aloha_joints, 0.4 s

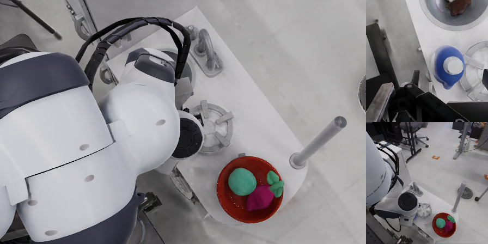R joints -20 67 20 -114 41 181 52, 491 34 116, 8 31 -95, 97 -26 -1, 82. Camera 373 -220 1232, 13 21 -97, 85 -53 0
[-0.349, 1.178, 0.347, -1.986, 0.710, 3.160, 0.908, 0.94]

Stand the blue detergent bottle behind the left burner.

[-0.321, 1.261, 0.343, -1.903, 0.707, 3.177, 0.911, 0.94]
